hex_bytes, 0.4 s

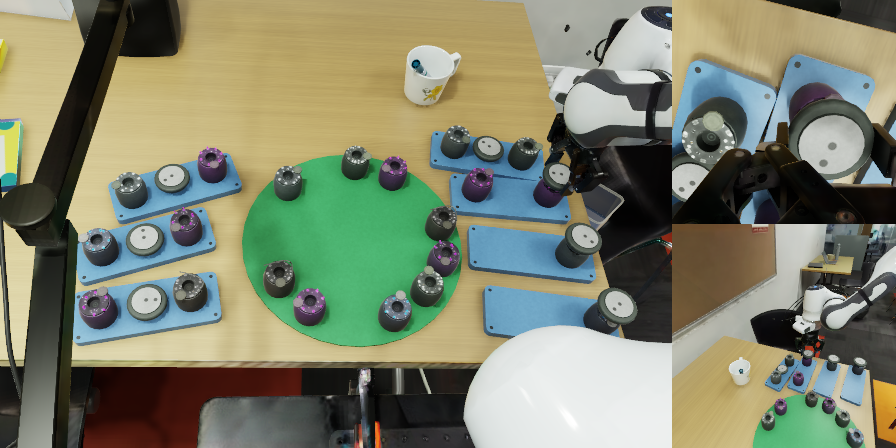R 467 797 627, 0 100 0, 23 0 -97, 61. Camera 877, 7 84 54, 100 -9 0

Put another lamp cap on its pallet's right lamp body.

8057FD803800800800C30
